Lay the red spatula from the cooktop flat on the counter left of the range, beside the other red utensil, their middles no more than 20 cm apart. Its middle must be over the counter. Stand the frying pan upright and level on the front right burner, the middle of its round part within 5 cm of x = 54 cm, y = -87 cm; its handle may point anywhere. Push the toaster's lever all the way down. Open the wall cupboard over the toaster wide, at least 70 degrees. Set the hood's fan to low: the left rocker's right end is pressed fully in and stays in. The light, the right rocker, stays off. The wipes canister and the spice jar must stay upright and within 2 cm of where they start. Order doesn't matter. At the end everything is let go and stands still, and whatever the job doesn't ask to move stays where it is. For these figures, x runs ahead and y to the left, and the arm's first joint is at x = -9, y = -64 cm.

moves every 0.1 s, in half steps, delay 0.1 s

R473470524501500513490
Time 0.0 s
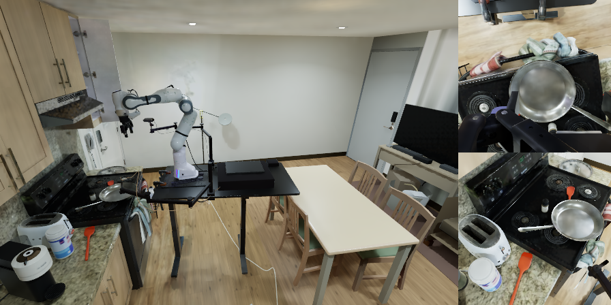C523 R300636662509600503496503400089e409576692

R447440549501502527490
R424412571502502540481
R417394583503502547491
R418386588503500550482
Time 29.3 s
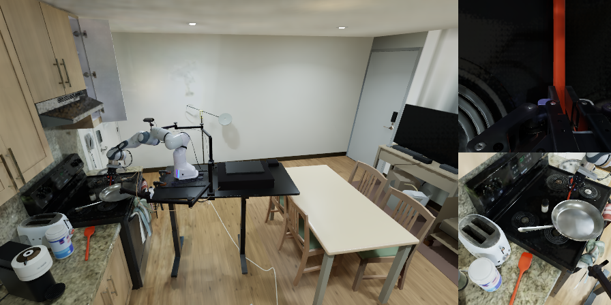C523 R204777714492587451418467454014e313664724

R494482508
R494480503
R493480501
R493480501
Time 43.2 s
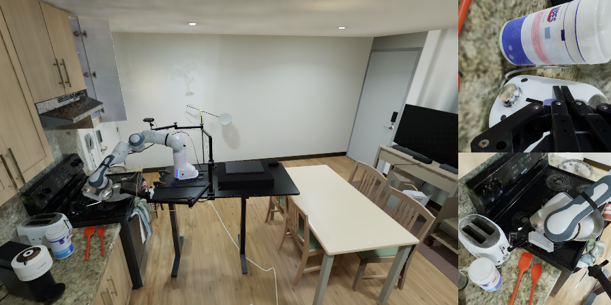C523 R223748555470563428457424451005e309653668

R479478495508490520495
R480478497508492520495
R480480497507492519500
R480482497508492517500
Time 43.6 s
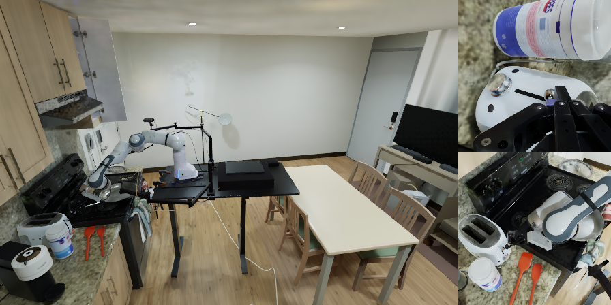C523 R220746555468562429464422449000e310653666

R482484495508492517500
R480484494508492517500
R486486494505494514500
R492488494504496510500
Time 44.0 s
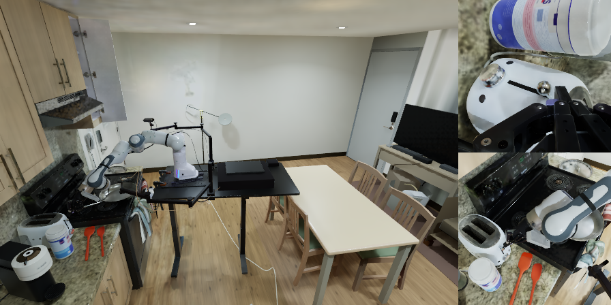C523 R218745555466562429469422446000e310653666

R496492496503496509500
R497494497504496507500
R499494499504496507500
R499496499503496506500
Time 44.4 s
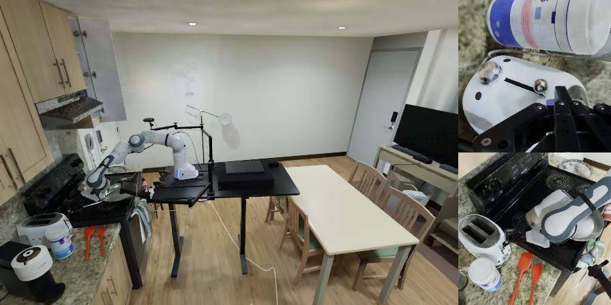C523 R217745554466562429471421445000e310653665

R499496499
hold
hold
hold
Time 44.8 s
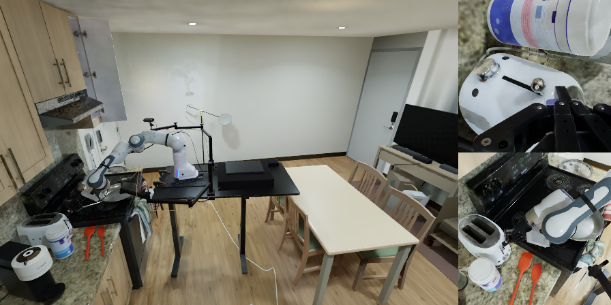C523 R217744554466562429474421444000e310653665

hold
hold
R493514487
R486528474
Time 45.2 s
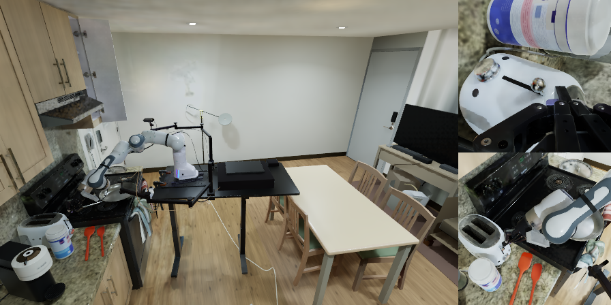C523 R217744554465562429472421445000e311655665

R484540471
R486548471
R489550480
R490550487
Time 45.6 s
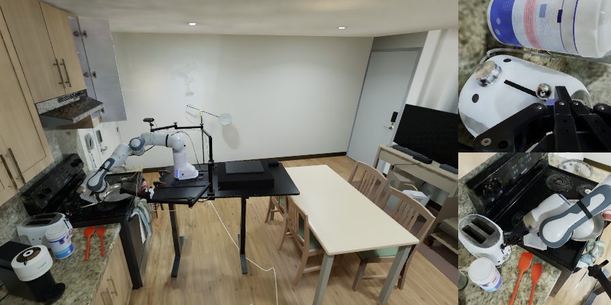C523 R216750551465562430472421445000e312660661

R493548493
R497552494
R501554496
R501554496
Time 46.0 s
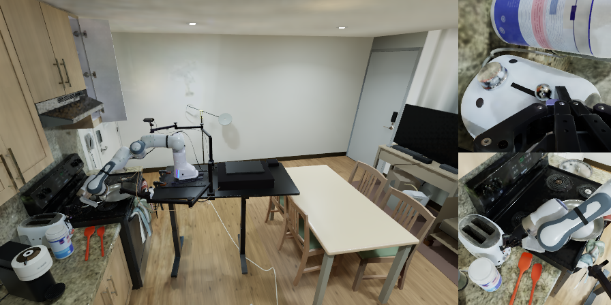C523 R215755551464562430472421445000e314666659

R503546497
R503542497
R503536497
R503532497
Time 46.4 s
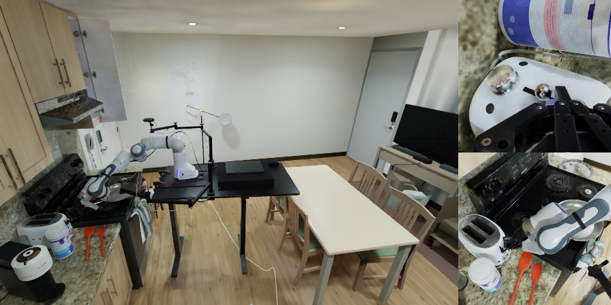C523 R215760551464562430471421446000e315671657

R504530496
R504530496
R503528497
R503528497e516522482
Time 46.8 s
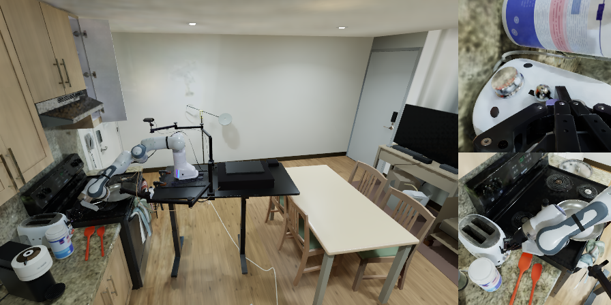C523 R215762550464562430471421445000e317674656

R503524500e514518483
R501520501
R501516501
R501514501
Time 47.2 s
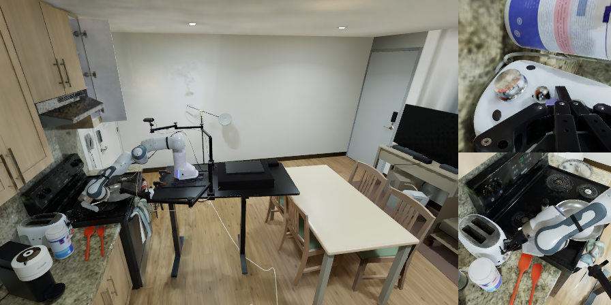C523 R215763550464562430472421445000e317675655

R500514503
R501514504
R501512504
R501512504
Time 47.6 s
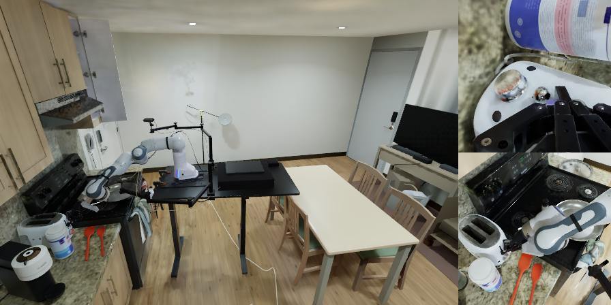C523 R215763550465562429472421445000e318675654

R501512504
R501512504
R501510504
R500508503
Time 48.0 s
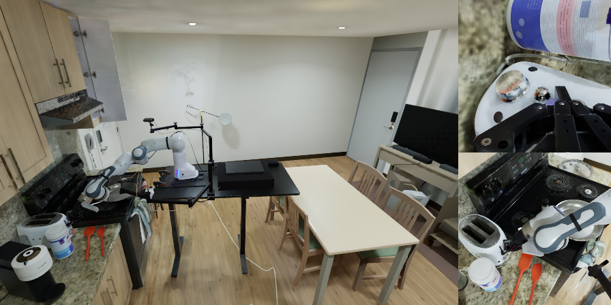C523 R215764550466562429473421445000e318675654

R500506503
R500506503
R499506504
R500506506
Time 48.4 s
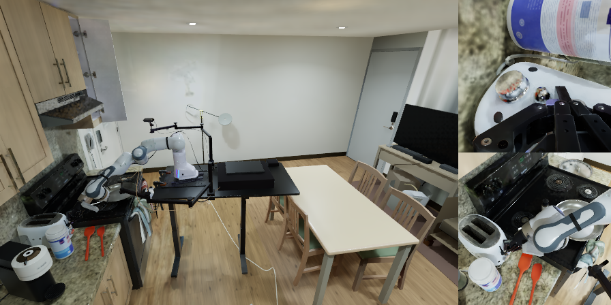C523 R215764549466562429473421445000e317673655

R500506506
R500506506
R500506506
R500506506
R500506506
R505462517
R511420528
R519386548506494503500
R527356566510486504500
R529374556510486502514
R541404566517476500505
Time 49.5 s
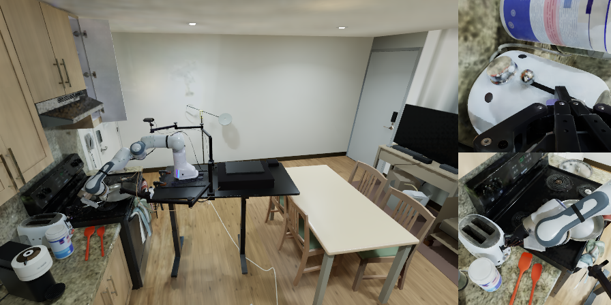C523 R213752555465562430476421443001e313663661

R555442572524466502505
R559472576528458503500
R557482579531454506500
R552484580532452508507
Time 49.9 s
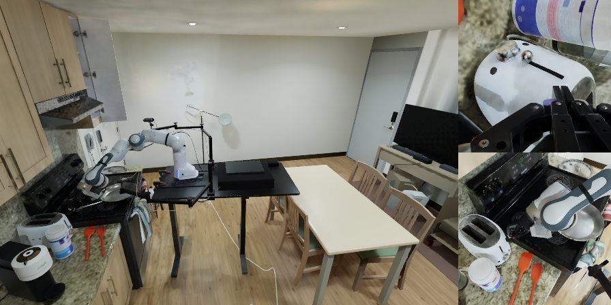C523 R215747565474568432488428432005e309649669

R550482580532452508507
R548482579532452508510
R548482579534452509500
R548482581534452509507
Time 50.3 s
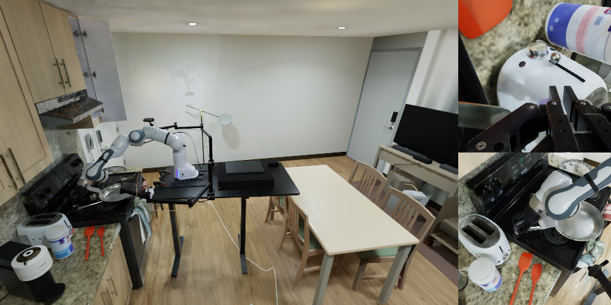C523 R218748575486577437507438422016e309643674

R547484583534452509500
R547484583534452509507
R545484587534454509500
R545486587535454511507
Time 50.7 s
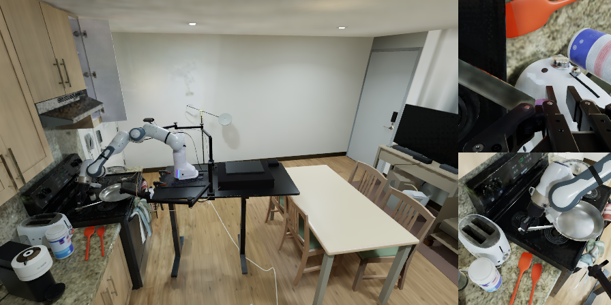C523 R220748585495584447528450418023e309638676

R544486588537454509500
R544486588537454509506
R544486588537454509500
R541486588535454511506
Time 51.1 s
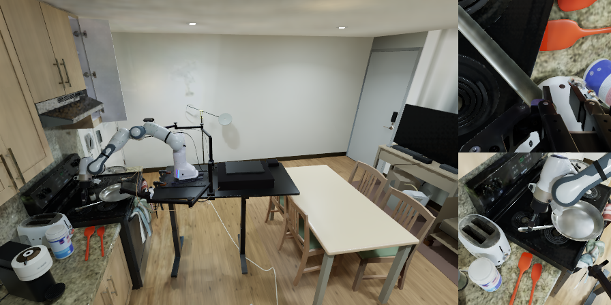C523 R222749597501592461551466421029e310633678

R541486588535454511500
R539486590535454511507
R541486591537454509500
R541486591538454511507
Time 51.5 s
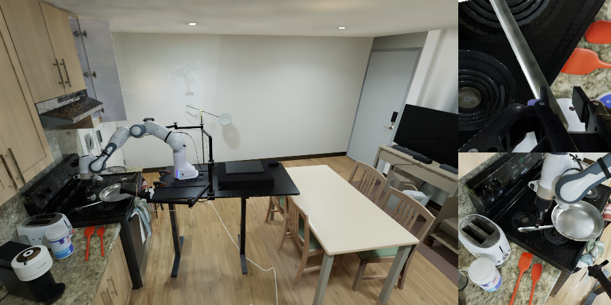C523 R224750606504596473567477429036e311630678

R541486591538454511500
R541488591537454512507
R539488590535456511500
R536486571528468509500
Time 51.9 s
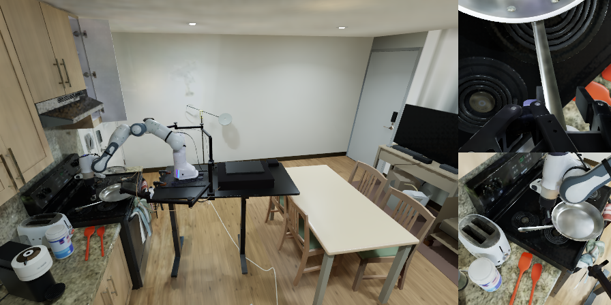C523 R226751617503599488582491443043e312626678

R534498556521478505500
R532506542517484503500
R528514534514488503500
R524514530513490504500
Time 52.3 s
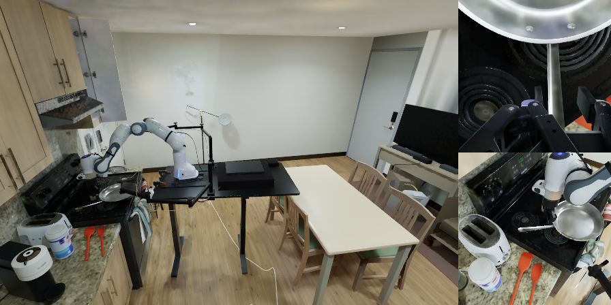C523 R228753622502600494586495450043e313625677

R521514524510492504500
R517514520508492506500
R514514517507492504500
R512514516507492504500
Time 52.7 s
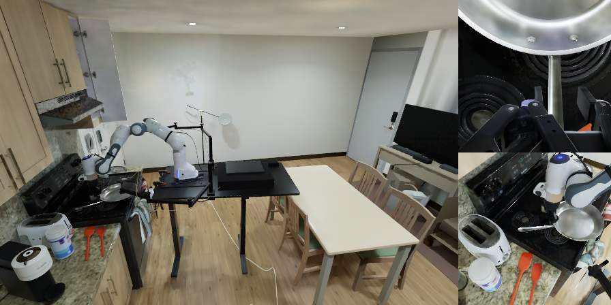C523 R229756624503600497588496452043e313626677

R512514516506492506500
R510508513506494506500
R507502510504496507500
R507498510504496507500
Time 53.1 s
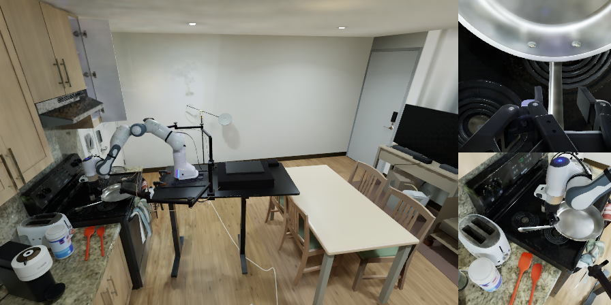C523 R229759625503600498588497453043e312627677

R506496509504496507500
R508494509506496506500
R508494509504496504500
R510494507
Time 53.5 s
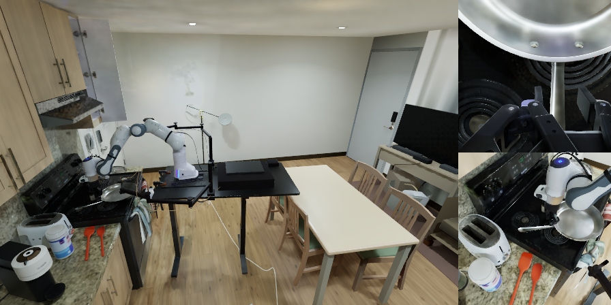C523 R229759625501600499589498455043e312627677

R511494506
R511490506
R508488506
R506488506
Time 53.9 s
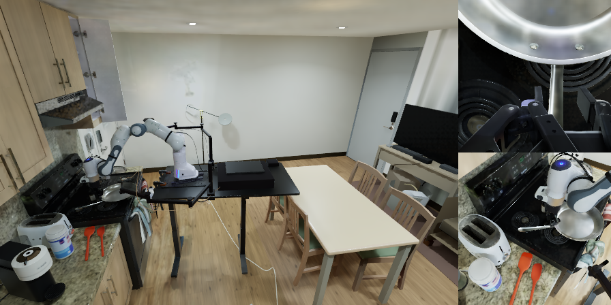C523 R230759625500600500590500455043e313626677

R501492504
R501496501
hold
R500504497
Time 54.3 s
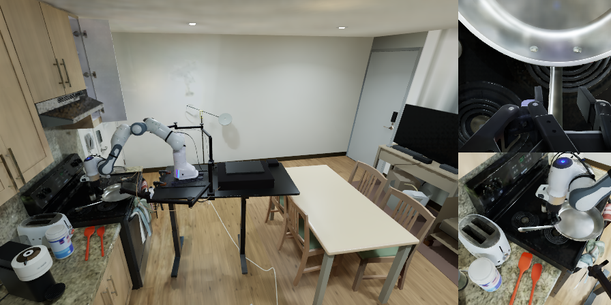C523 R230757626500600500589500455043e313624677

R500504497
R499504496
R497504497
R499504499
R499504499
R499504499
R499504499
R497528497
R494550494
R492570491
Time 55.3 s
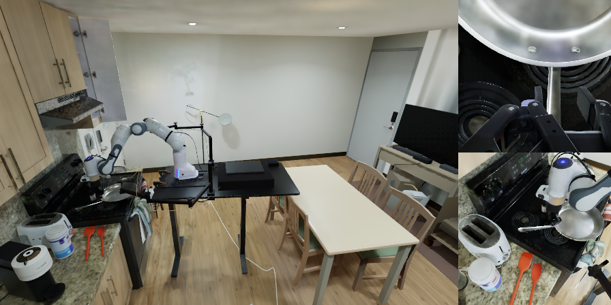C523 R231759626501600500589499455043e313626677

R485580490
R478580488
R475572488
R472556488503502506500
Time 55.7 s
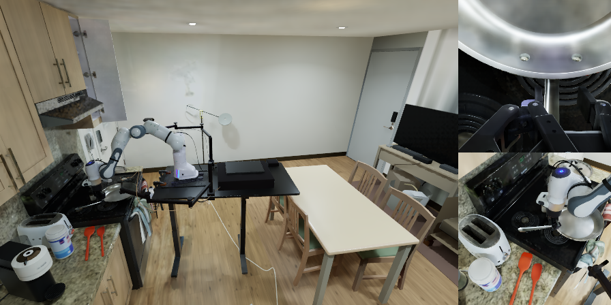C523 R232770625503600499589497455043e310632677

R475544491503502506500
R477534494503500506500
R480528500503500506500
R482520501503500506500
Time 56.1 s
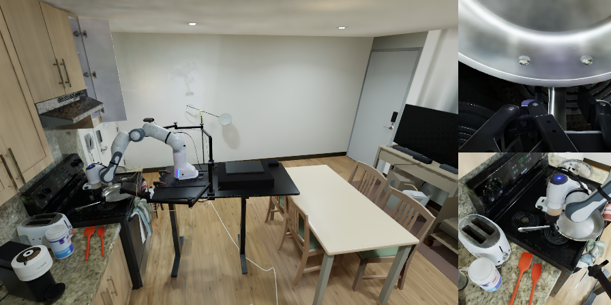C523 R232776625503600499589497454043e309638676

R483518503503500506500
R486516505503500506500
R486516505503498506500
R487514507503498506500
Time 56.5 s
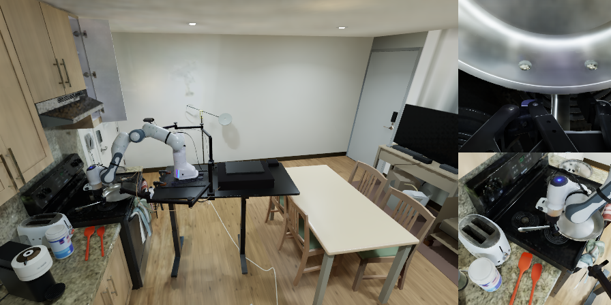C523 R232778626502600499589498454043e309639676

R490512510
R490508507
R491506506
R493504504501500504489
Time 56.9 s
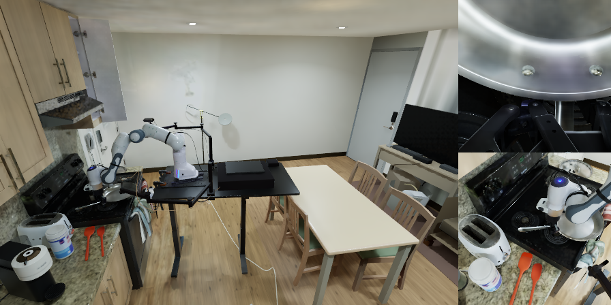C523 R232779627502600500589498454043e309640676

R493504504501500504489
R493504504501500504489
R494504503
R496504501
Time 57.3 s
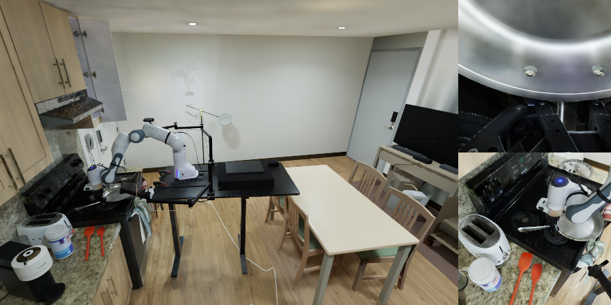C523 R231779627501600500589499454032e309640676

hold
hold
hold
hold
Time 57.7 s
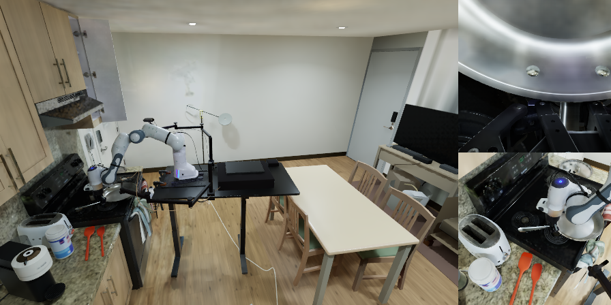C523 R231779627500600500589500454032e309640675

hold
R501500501501500499468
R501500501501500499468
R501500501501500499469
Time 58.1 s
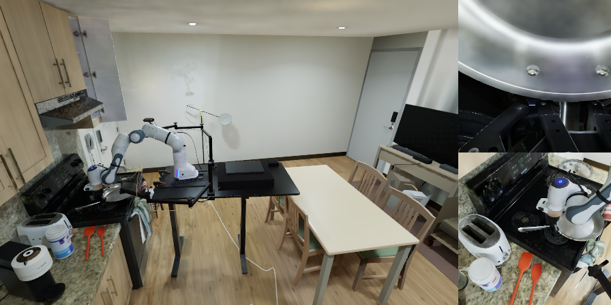C523 R231779627500600500589500454019e309640675

R503502503501500499481
R503502503501500499480
R503502503501500499480
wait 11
R501484501
R501468501
R501444501
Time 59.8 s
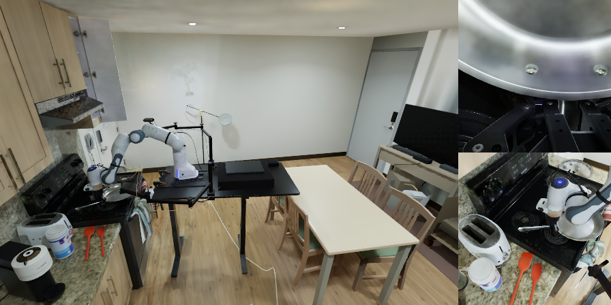C523 R231779627500600501589500454020e309639674

R499420499
R496394496
R493370493
R495356489493500504490
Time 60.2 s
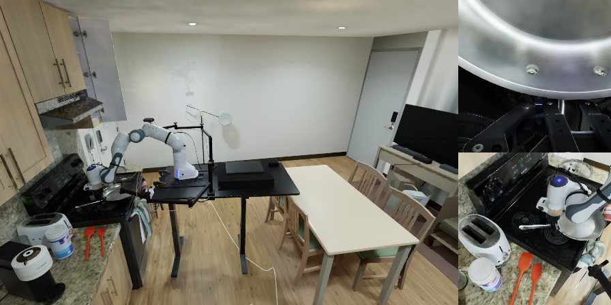C523 R231773629502600504589500454020e310635675

R497348486491500503490
R502358484491500503490
R503370486491500503490
R505386485491498503490
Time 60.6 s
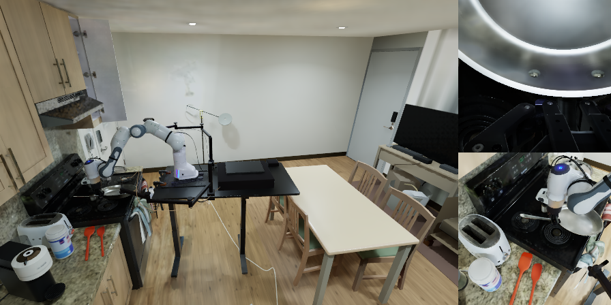C523 R230761629501600504589501454019e312627677

R505396485491498503490
R505400482491498503490
R503400483491498503490
R502396482491498503490
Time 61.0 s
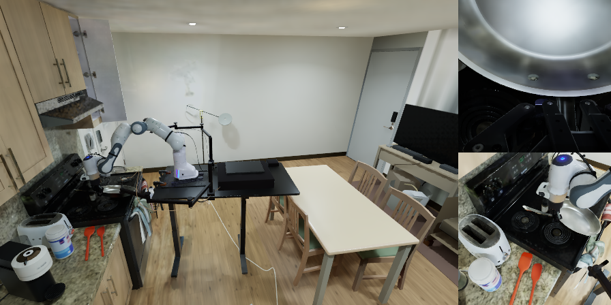C523 R231753629502600504588501453020e315621678

R500394483491498503490
R499392482491498503490
R499392482490496504490
R499392482490496504490
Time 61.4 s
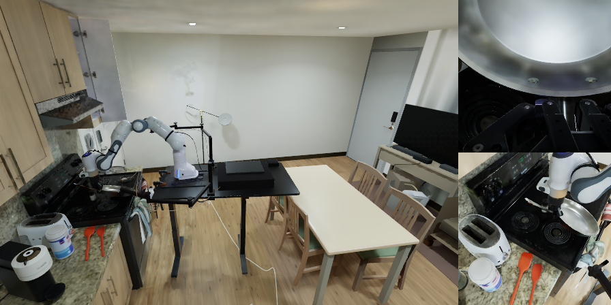C523 R231746629502600504588500452019e316617678

R499392484490494504490
R499390487493494504490
R497386489493494504490
R499370490493494504490
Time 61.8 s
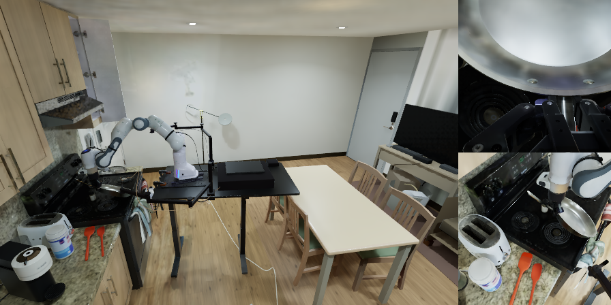C523 R231740628502600503587499451020e318613679

R500350492496492504490
R500334494496492504490
R501356496496492504490
R503354497496492504490
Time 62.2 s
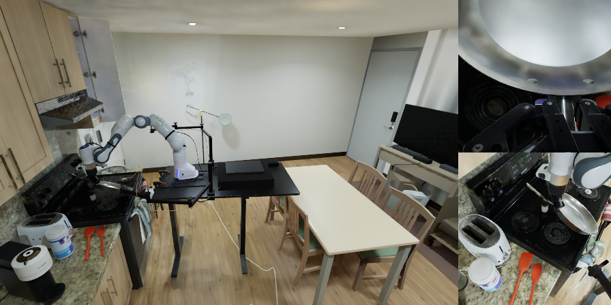C523 R230728627502600502587499451020e321609680

R503356497496492504490
R503348497496492504490
R501368496494492506490
R499392496496492507490
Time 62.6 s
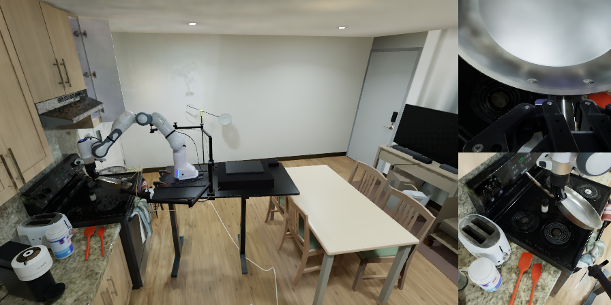C523 R231717628503600502587498451020e324604681

R497416494496492507490
R500434494494492506490
R500440494494492506490
R499438493494492506490
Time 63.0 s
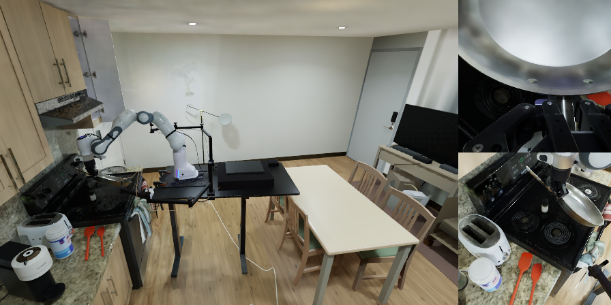C523 R231714628503600502588499452020e327602682

R496438496496494507490
R497448500497496506490
R500466503
R503486503
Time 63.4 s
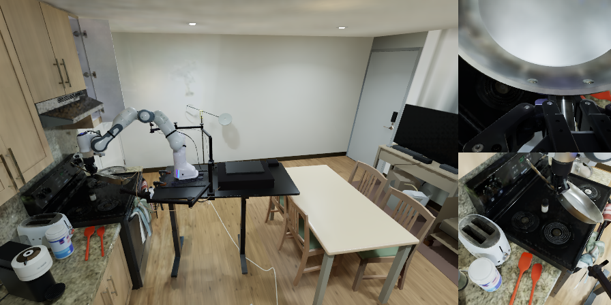C523 R230706627500600500589500455020e329599682

R501504501
R499512499
R494512497
R490508496
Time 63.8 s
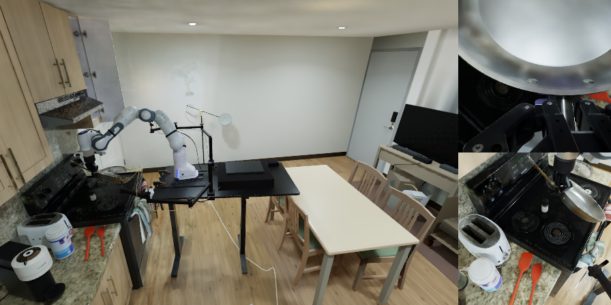C523 R232706628500600501589500455020e330597683

R489506494
R487504493
R487504493
R487502493
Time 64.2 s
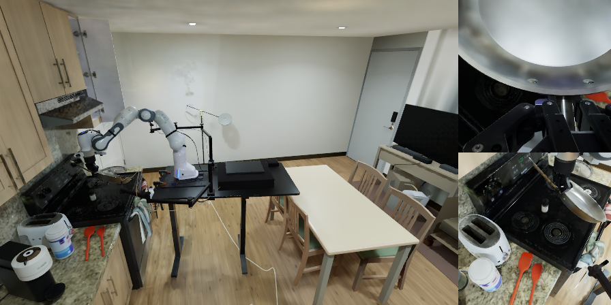C523 R232707628501600501589500455020e330598683

R487500493
R492498494
R496498496
hold
